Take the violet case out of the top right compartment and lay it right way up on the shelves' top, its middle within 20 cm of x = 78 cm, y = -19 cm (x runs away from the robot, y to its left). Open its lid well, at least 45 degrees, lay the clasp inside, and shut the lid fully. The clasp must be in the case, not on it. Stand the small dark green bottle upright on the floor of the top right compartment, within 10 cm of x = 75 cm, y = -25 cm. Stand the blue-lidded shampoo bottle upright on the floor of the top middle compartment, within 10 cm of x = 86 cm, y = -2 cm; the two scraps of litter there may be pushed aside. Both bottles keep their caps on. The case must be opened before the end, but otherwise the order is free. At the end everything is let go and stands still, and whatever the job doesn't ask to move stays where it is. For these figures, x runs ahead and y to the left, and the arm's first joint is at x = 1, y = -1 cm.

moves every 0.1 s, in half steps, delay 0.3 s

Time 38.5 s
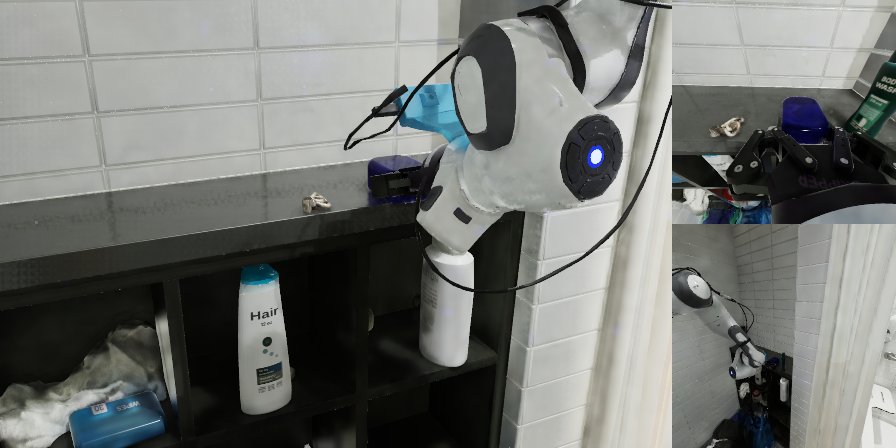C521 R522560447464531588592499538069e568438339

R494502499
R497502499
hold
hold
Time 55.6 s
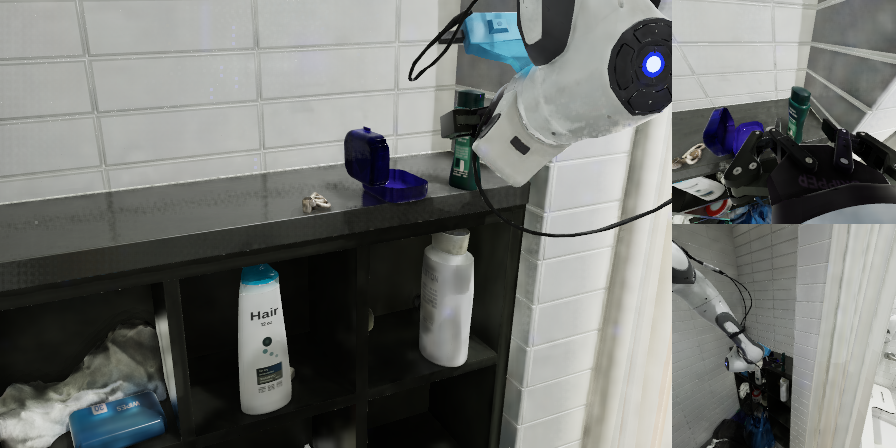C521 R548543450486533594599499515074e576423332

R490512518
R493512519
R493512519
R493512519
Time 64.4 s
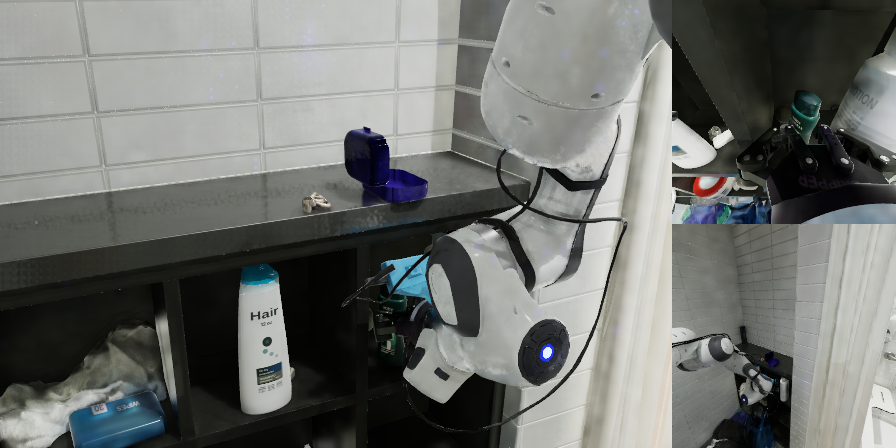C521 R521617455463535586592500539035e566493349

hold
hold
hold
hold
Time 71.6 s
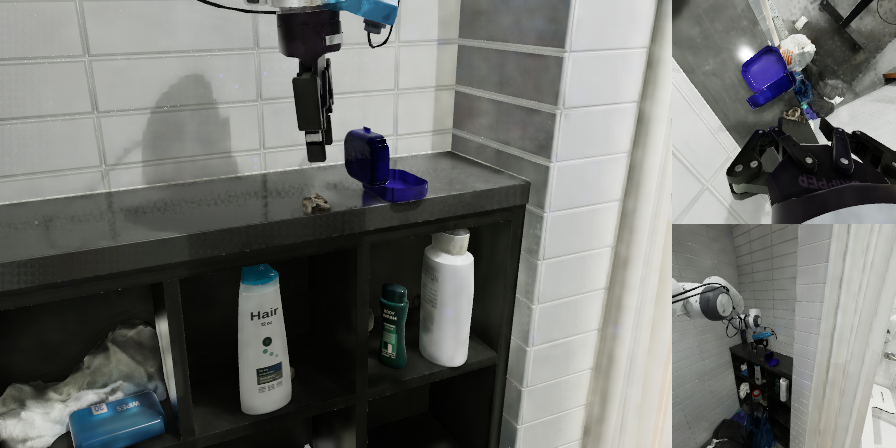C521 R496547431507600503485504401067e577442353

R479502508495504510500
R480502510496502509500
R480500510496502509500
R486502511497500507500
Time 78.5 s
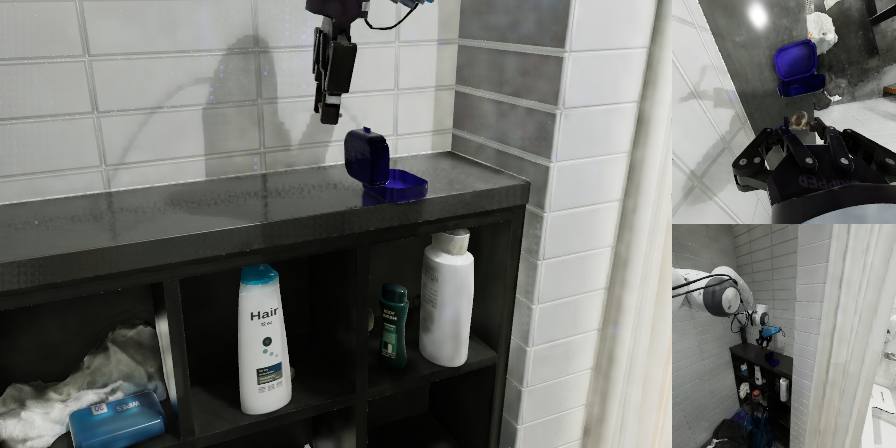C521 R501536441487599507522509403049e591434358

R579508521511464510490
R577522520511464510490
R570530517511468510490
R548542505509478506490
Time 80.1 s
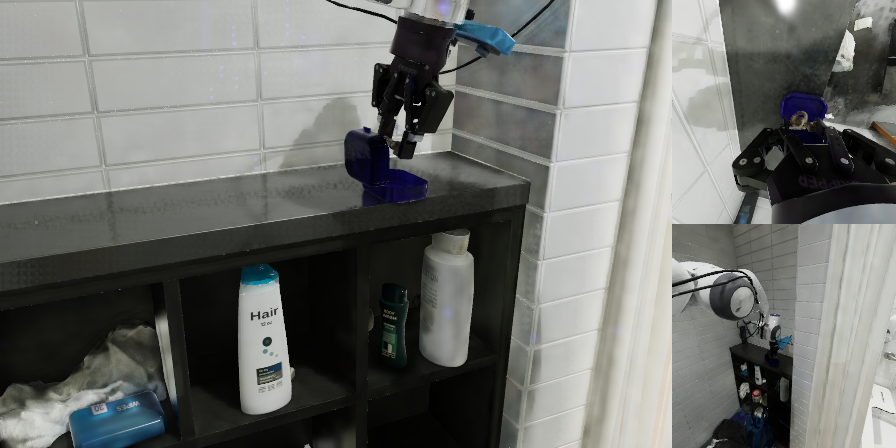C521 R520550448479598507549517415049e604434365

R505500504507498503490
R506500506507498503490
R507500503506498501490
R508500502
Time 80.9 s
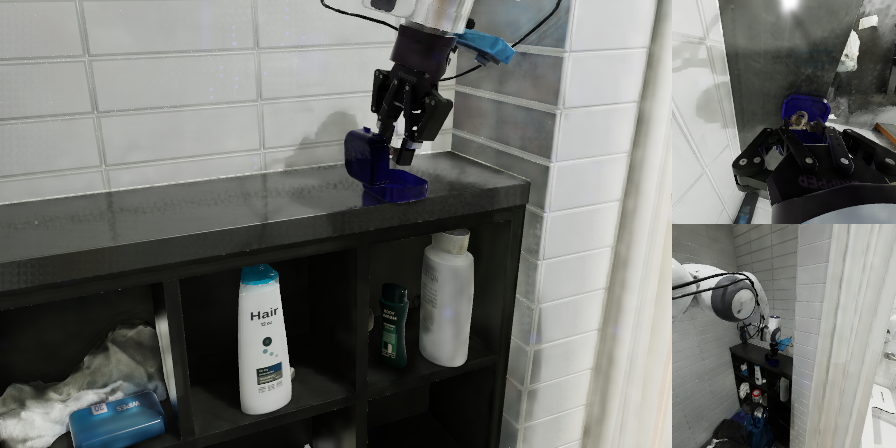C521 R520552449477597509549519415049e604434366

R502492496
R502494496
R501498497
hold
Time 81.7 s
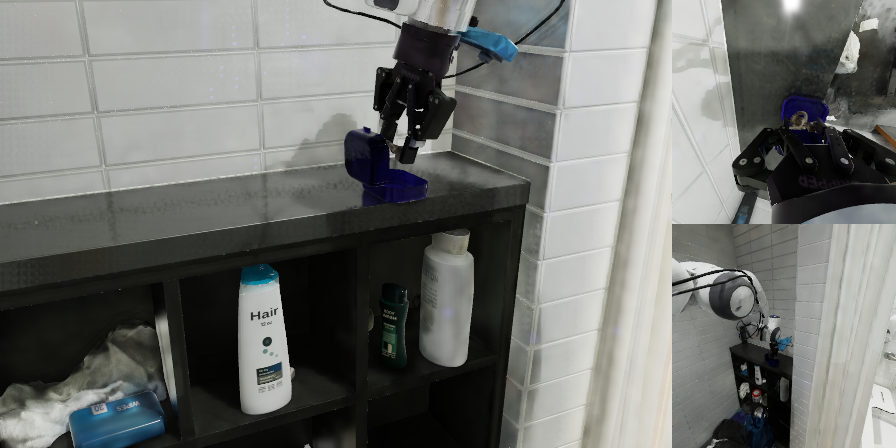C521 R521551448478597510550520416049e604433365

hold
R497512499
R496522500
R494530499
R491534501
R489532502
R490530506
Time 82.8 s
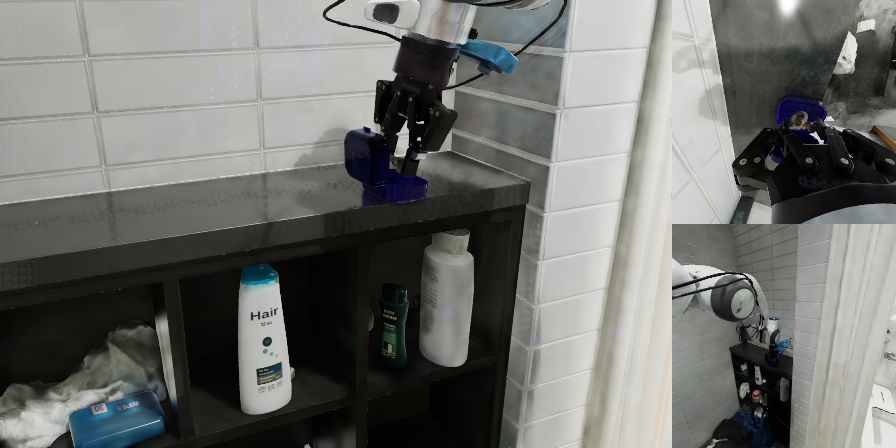C521 R522556447479597508551518416049e604435366

R487520513
R487514513
R488510515
R488510515
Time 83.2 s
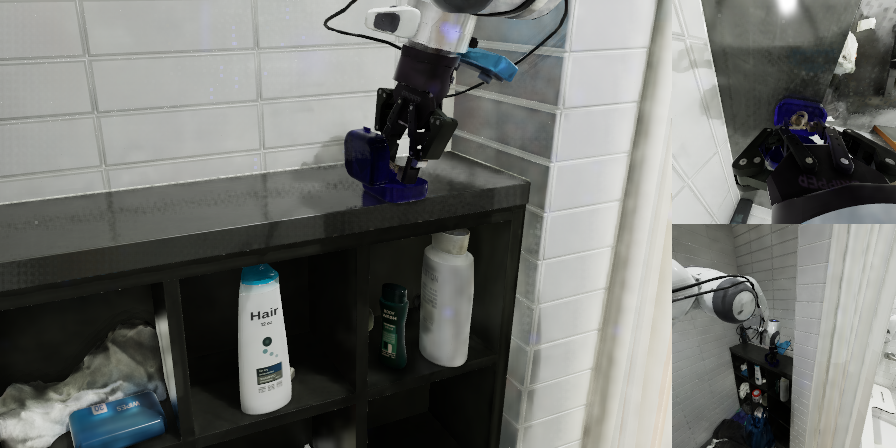C521 R522558446479597508550518415049e603436366

R488510515
R490510514
R492508510
R494506506
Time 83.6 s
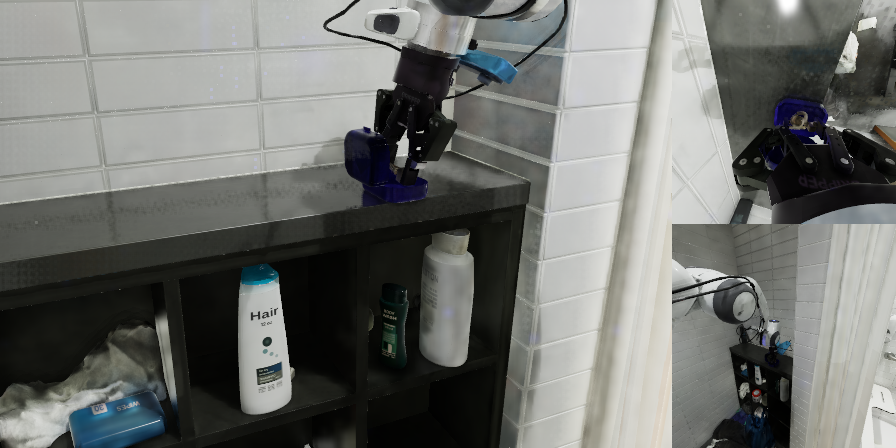C521 R521558447478597508551519416049e603437367

R495502503
hold
R499496498
R501496497
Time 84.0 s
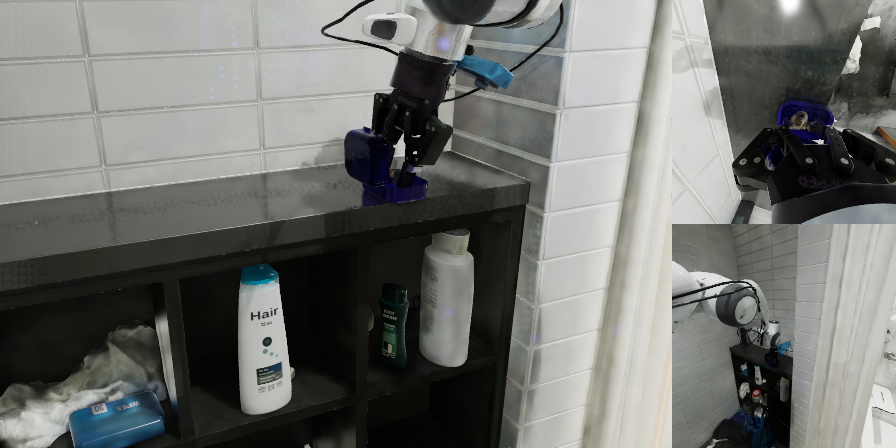C521 R520560448478597509550519416049e603438367

R501496494
R501496494
R502498496
R502498496
R503498498
R505498497
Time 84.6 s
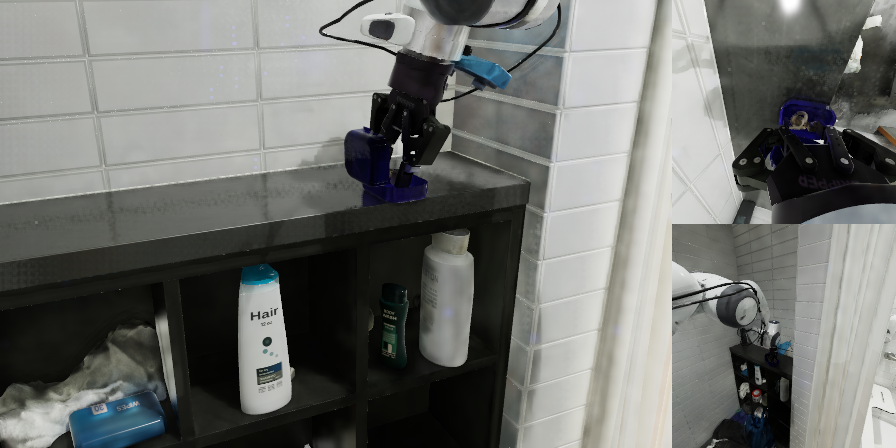C521 R520560448478597510550520415049e603439368

R505498497
R505498497
R505498497
R504498495
R502500496
R502500496
R502500496
R502498496
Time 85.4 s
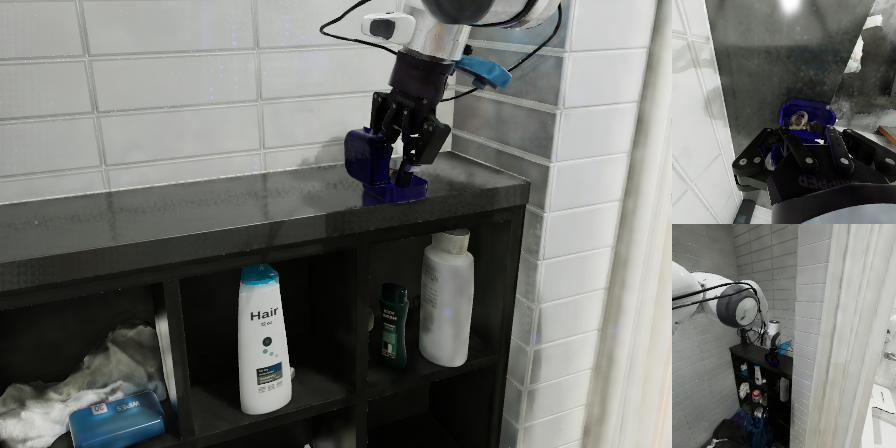C521 R520560448478597509550519415049e603439368

hold
hold
hold
R502498499500500500514
R502498499500500500509
R502500499500500500509
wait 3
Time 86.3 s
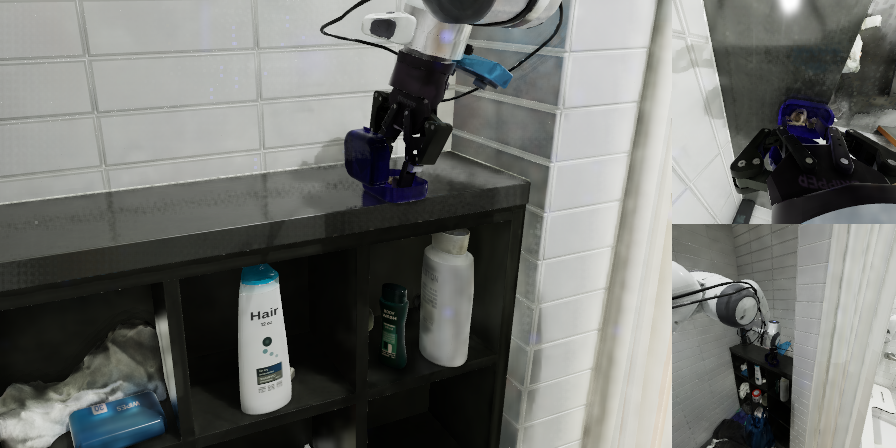C521 R520559448478597509550519415058e603438367

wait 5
R501478502
R502454503
R507424503493502493500
R511402498483506485500
R511388495474510478500
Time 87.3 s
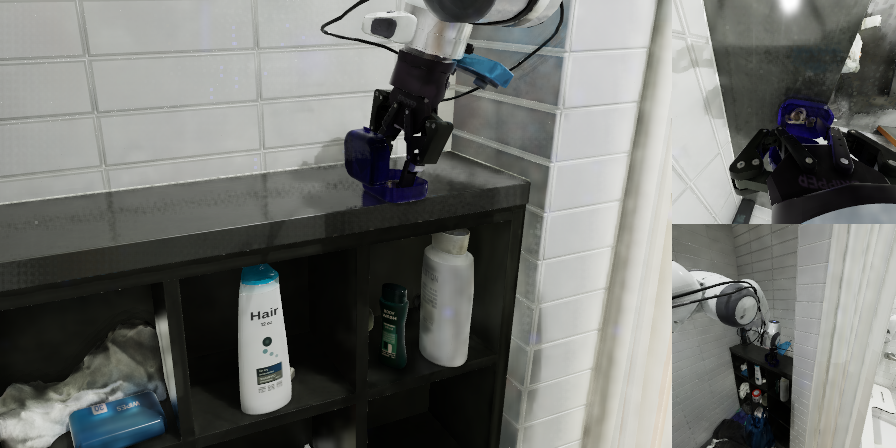C521 R520558448477597510550520415058e604437367

R503382498471512476500
R496418500479510485500
R485458502487506494500
R481494500491504501500
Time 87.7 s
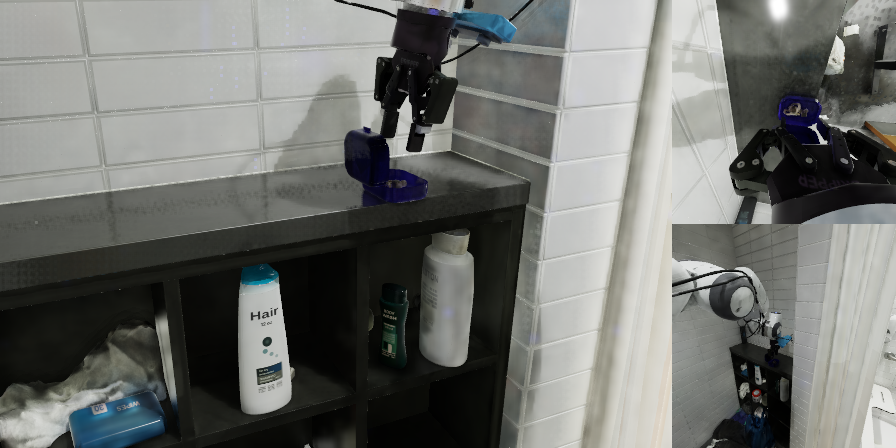C521 R524543447488599501548506413058e604433364

R482512497492502503500
R481514500493502504500
R481512503493502504500
R482508505
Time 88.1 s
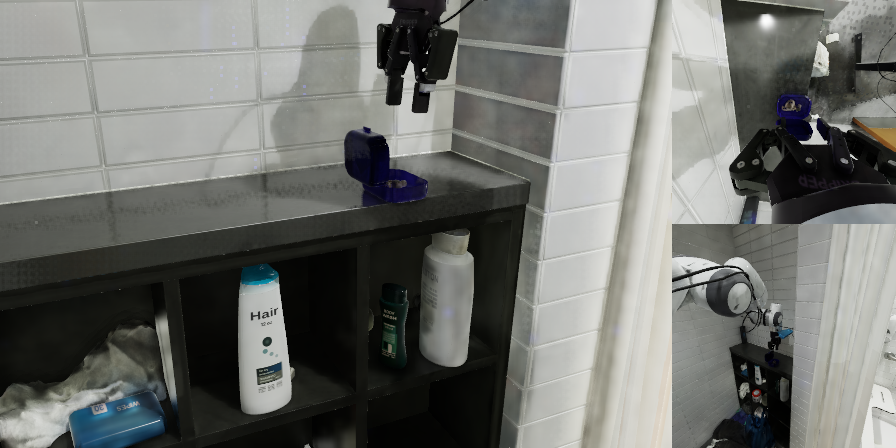C521 R525536447493600498546501411058e603432363

R487506506
R493502507
R499500506
R502498503
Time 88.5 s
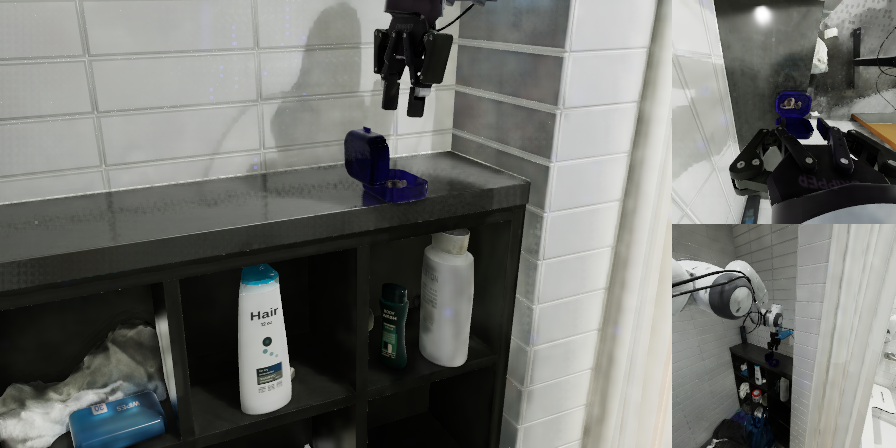C521 R522537447491599495545499411058e602433364

R504498500
R504498500
R503498498
R503498498
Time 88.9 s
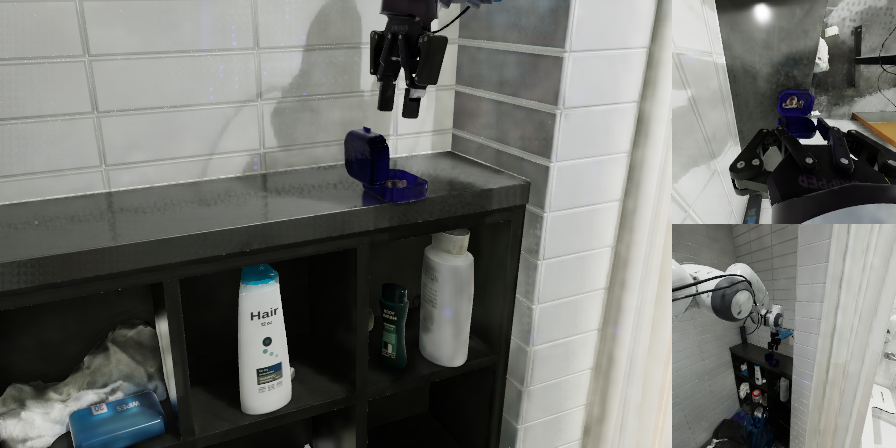C521 R522538448491599495545499411058e602435365

R502498496
R502498496
R502498496
R502498496
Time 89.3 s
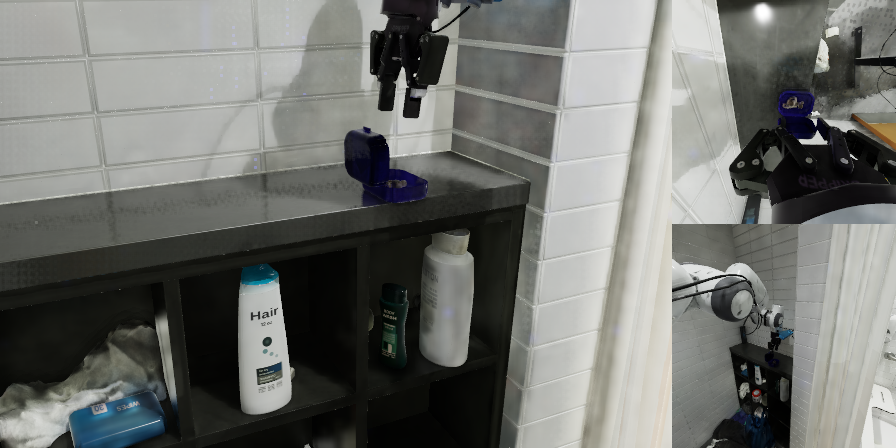C521 R522538448491599495546499411058e601435364

R502498496
R502498496
R502498496
R502498496
R502498496
R502498496
R474496486501504497491
R447496477502506496491
R447496477502508496493
R433496476504510495490
R428494479505514492490
R436496488505514492493
R434514492506514491493
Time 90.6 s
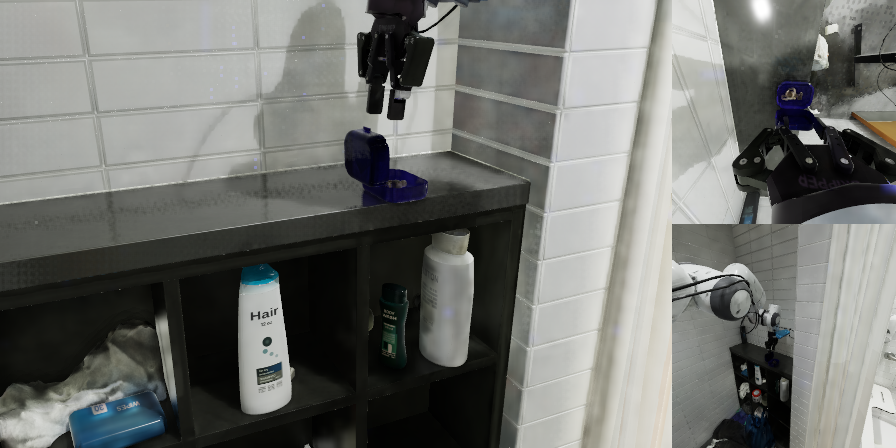C521 R515537443491599494545499411046e598434363

R432534498506514491493
R455564512505512492493
R479586523506510494500
R516574540505508497500
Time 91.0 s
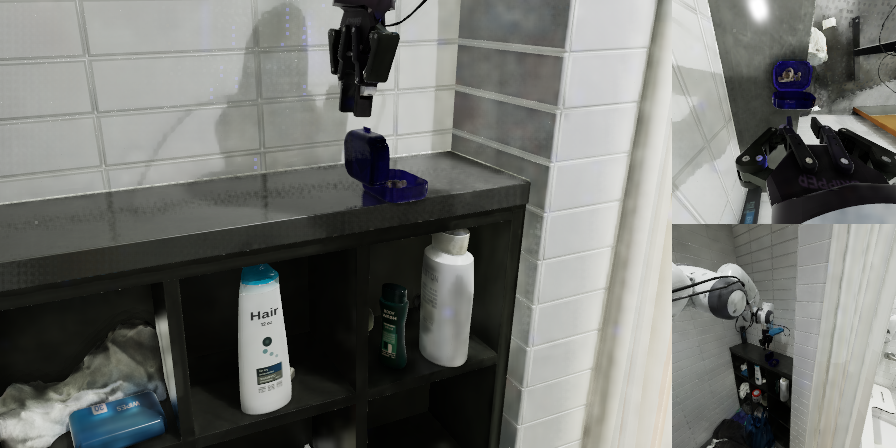C521 R505535437493600495541498409032e593436361

R540552553506506498500
R551526558507506500500
R557512556507504500500
R556516547508500502500
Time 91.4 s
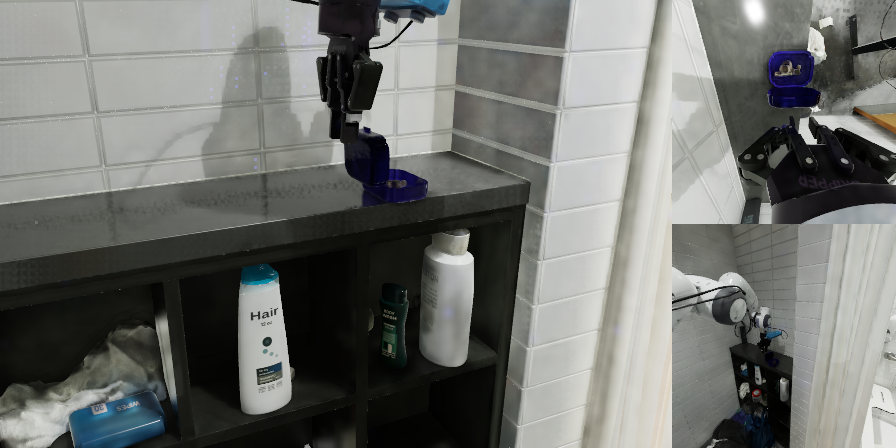C521 R505545437496600494539496408031e591440363

R552522538507498500500
R540522527507498500500
R529524520507498500500
R520524516507498500500
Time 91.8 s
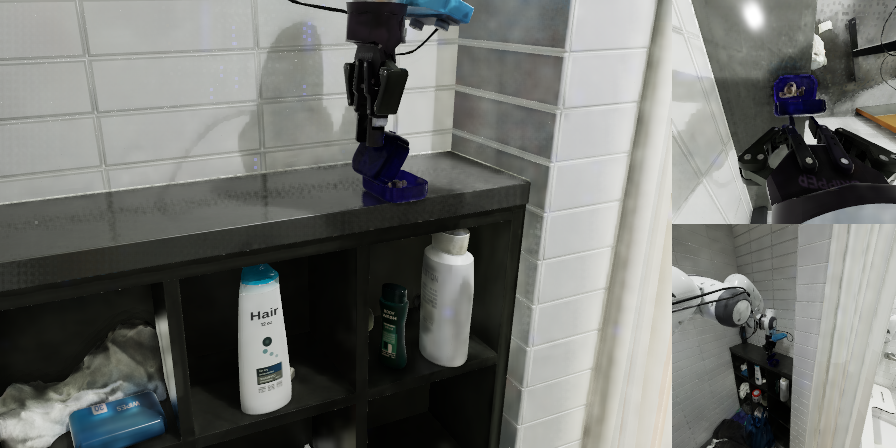C521 R514546444495600495537497407031e595440365

R516524514507498500500
R514522515507498500500
R510518515507498500500
R508518516507498500500
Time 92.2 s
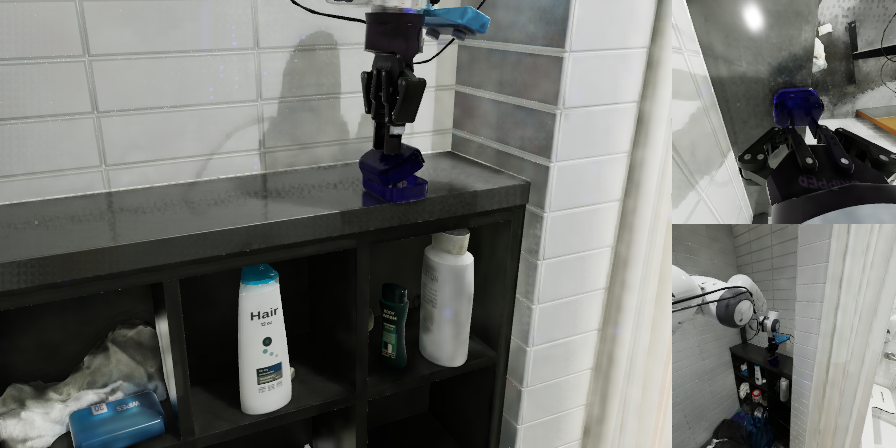C521 R519549445496600494536496407031e597440366

R506520517507496500500
R506524517508496502500
R507526519508498502500
R505524518507498500500
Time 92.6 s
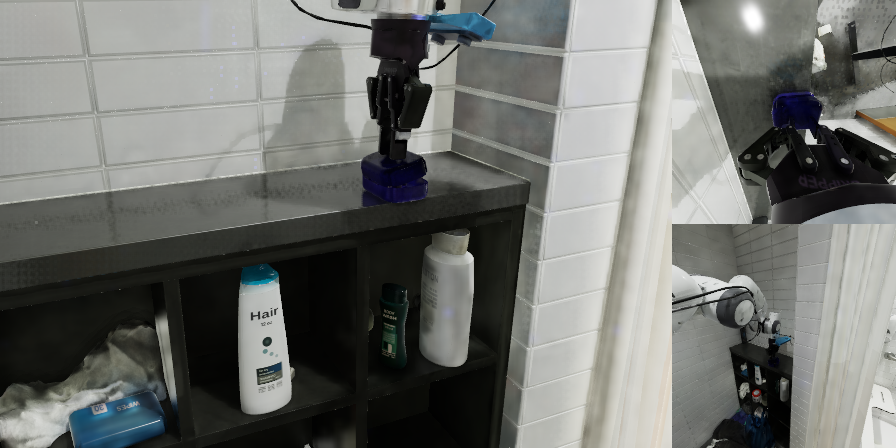C521 R520551445496600494536496407031e598440366

R503520517507498500500
R499516517507498500500
R496516517507498500500
R496514517507498500500
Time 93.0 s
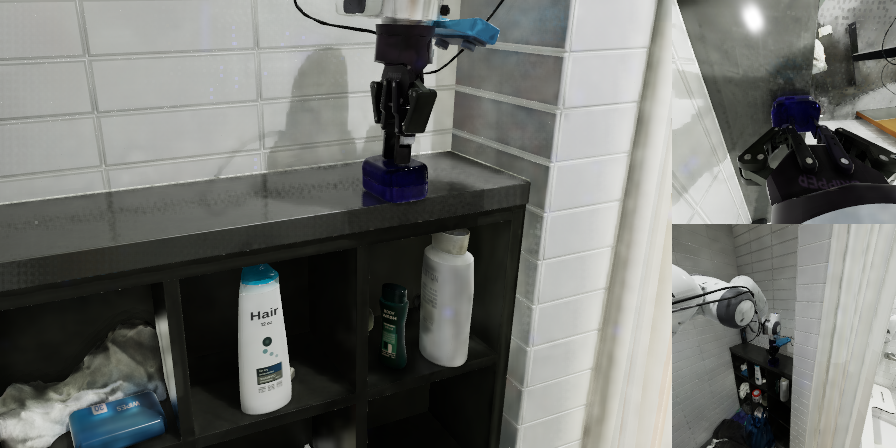C521 R522552445496600495536497407031e598440366

R496514517507498500500
R495514515
R495512510
R496510505
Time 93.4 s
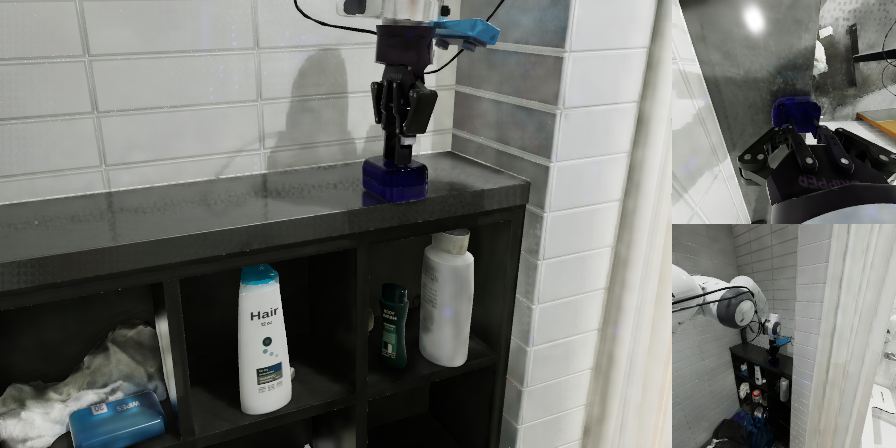C521 R522552446496600496538498407031e598440367

R496510505
R497510502
R497510502
R497508502
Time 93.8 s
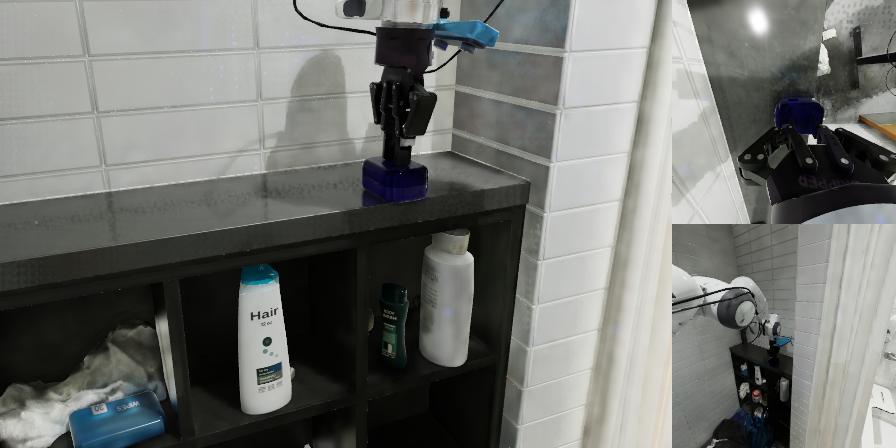C521 R522553447496600498538500408031e598441367

R498484501
R502458499
R505428492499502503513
R509400485498502501513
R516380476499502498525
R521374463498500497516
R522404460497500495514
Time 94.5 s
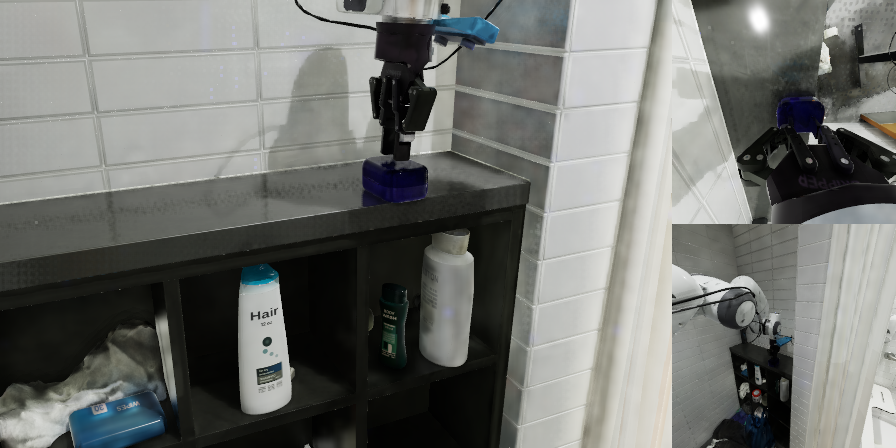C521 R521549449494600499538501407044e600439366

R520438461495502496505
R518468465492502495500
R516484469493504497500
R512486471493504497500
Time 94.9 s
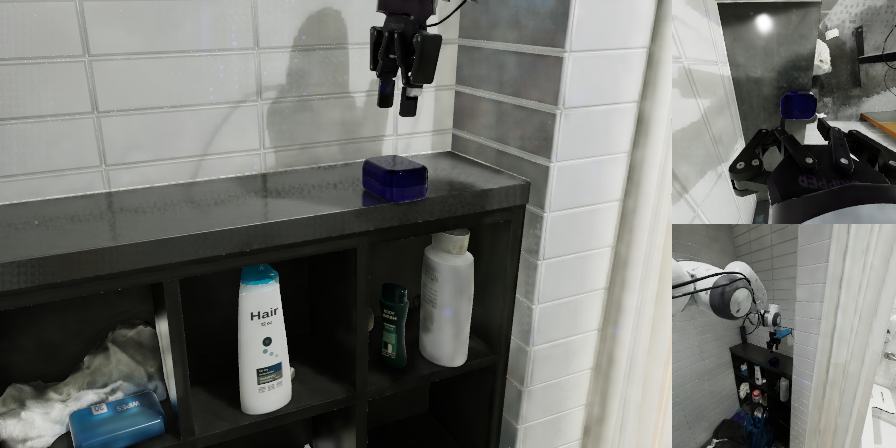C521 R521535448494600501539503408059e602433364

R510482475493504497500
R508478479494502499500
R504480483
R504486491
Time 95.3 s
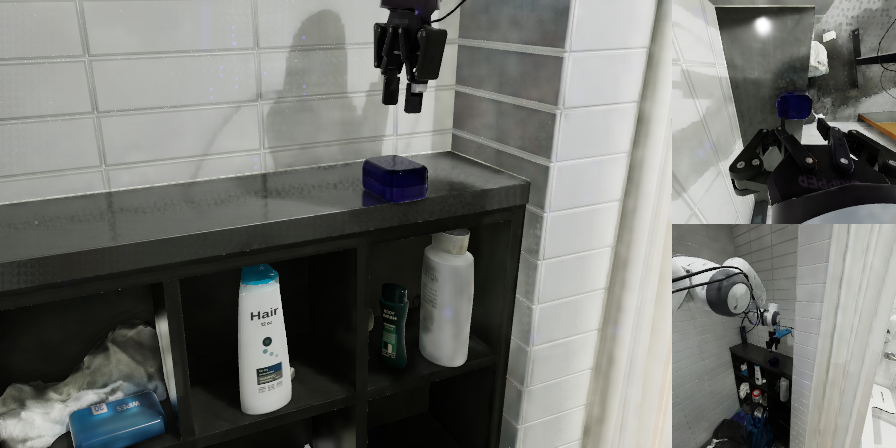C521 R523536446495600499538501408059e603431362

R501496494
R502502499
R498506501
R498504504
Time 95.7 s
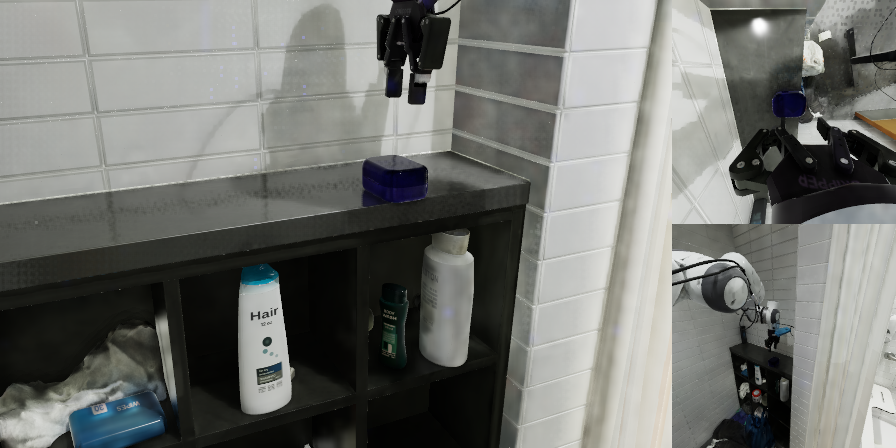C521 R524532444496600498537500407059e603429361

R496502505
R496502505
R496502505
R496502505
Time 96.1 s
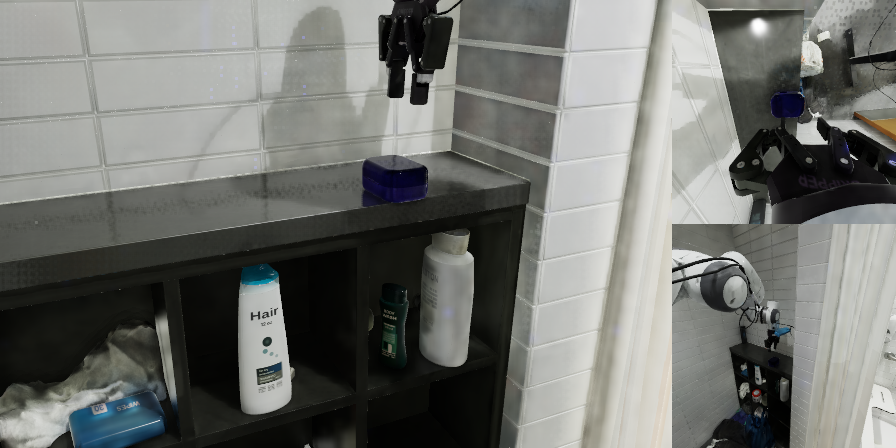C521 R524533443496600498537499407059e603428361

R496502505
R496502505
R496502505
R496502505
R496502505
R496502505
R496502505
R495502503
R497502502
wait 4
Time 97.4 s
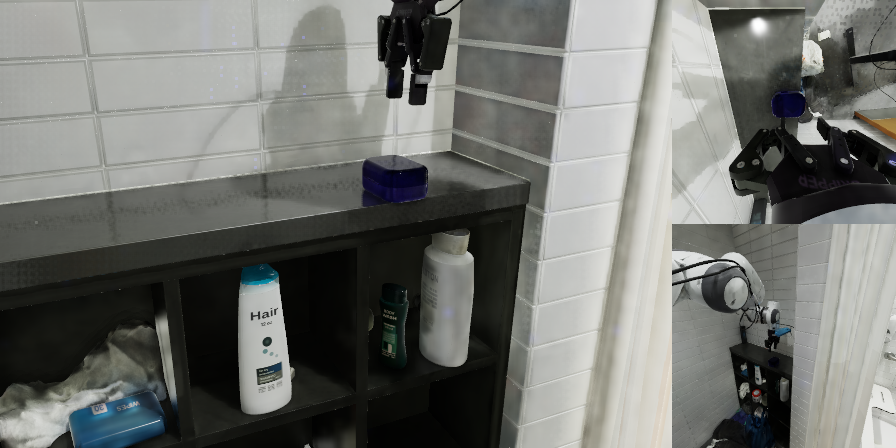C521 R523533444495600497537499407059e603429361

hold
hold
hold
hold
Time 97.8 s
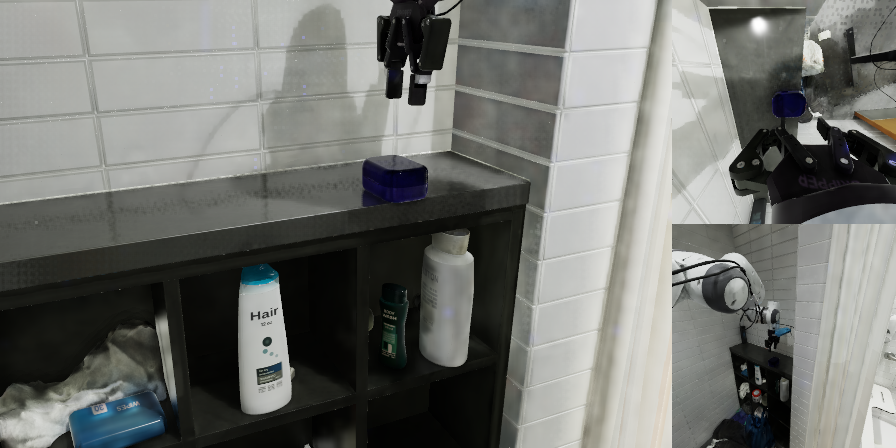C521 R523533444495600497538499407059e603429361

hold
hold
hold
hold
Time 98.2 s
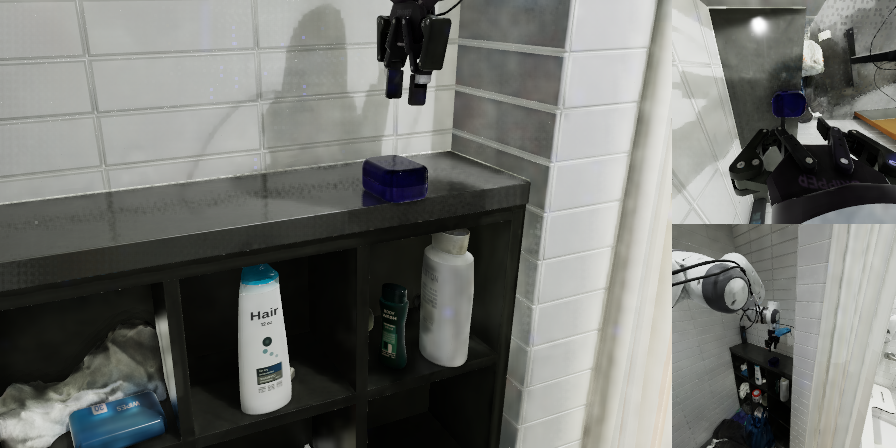C521 R523533444495600497538499407059e603429361

hold
hold
hold
hold
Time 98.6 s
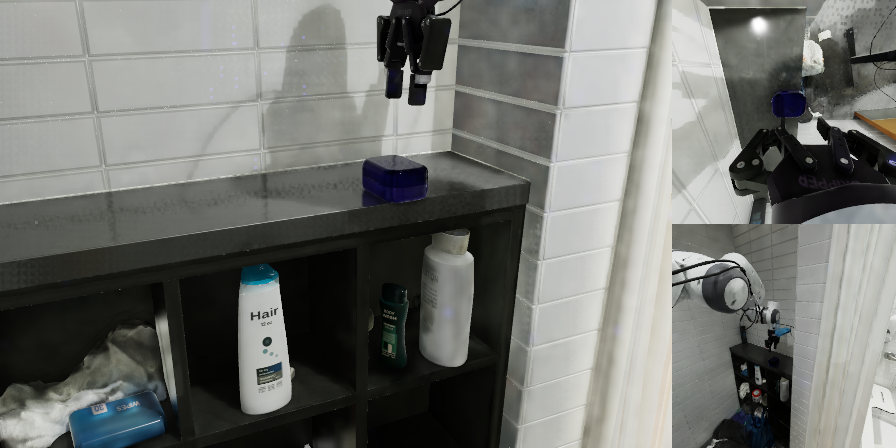C521 R523533444495600497538500407059e603429361

done
